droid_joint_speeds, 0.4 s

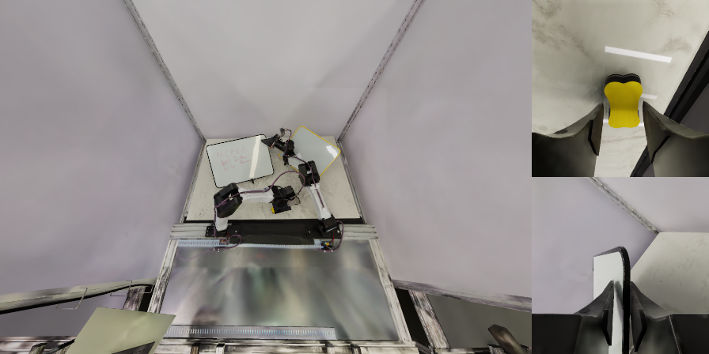R joints 20 159 123 55 -37 66, 593 56 162, 49 83 27, 59 -9 -80, 15. L joints -68 109 73 -39 2 10, 138 -35 24, 4 -25 -97, -98 -21 1, 45. Camera -165 16 949, 50 2 -86, 1 -100 -2

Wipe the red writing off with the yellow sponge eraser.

[0.00, 0.00, -0.01, 0.00, 0.01, 0.00, 0.90, 0.00, 0.00, 0.00, -0.01, 0.00, 0.00, 0.49]
